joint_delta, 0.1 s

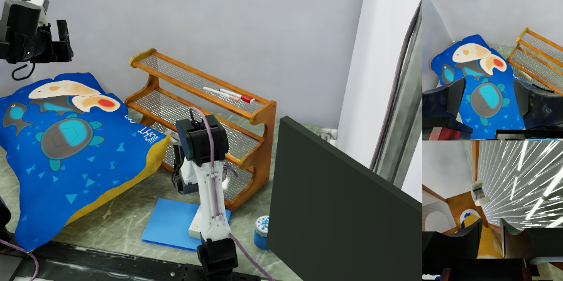R joints 29 112 35 49 18 101, 408 -101 47, 89 14 -43, -43 -3 -90, 33. L joints -41 76 110 -59 -44 -21, 296 199 456, 95 10 -30, 13 -99 5, 87. Camera -710 -437 1030, 77 17 -61, 21 -98 0

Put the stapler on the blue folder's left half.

R499504508526476500499 L500500500500500500501
